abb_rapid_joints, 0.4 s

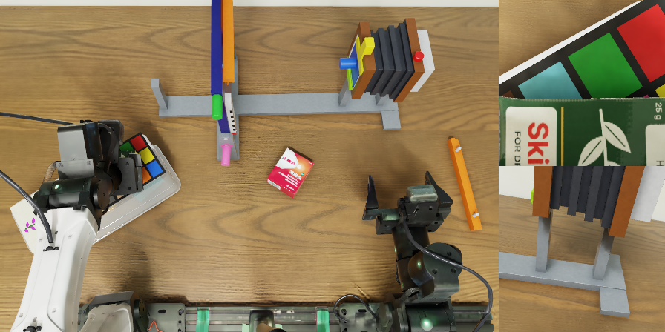R joints 2 0 0 -6 0 -10, 244 -247 167, 99 1 -12, 3 -99 15, 95. L joints 6 67 44 -37 3 4, 283 277 122, 49 3 -87, 5 -100 0, 60. Camera 22 31 890, 33 -1 -94, 0 -100 1
T_ROB_R: MoveAbsJ [1.7,0.4,0.1,-6.1,0.3,-10.3], vmax, fine, tool0;
T_ROB_R: g_MoveTo 94.8;
T_ROB_L: MoveAbsJ [6.2,66.6,44.0,-37.2,2.6,3.5], vmax, fine, tool0;
T_ROB_L: g_MoveTo 60.0;

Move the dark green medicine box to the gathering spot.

T_ROB_L: MoveAbsJ [4.8,62.1,52.1,-47.4,1.8,2.4], vmax, fine, tool0;
T_ROB_L: g_MoveTo 55.3;
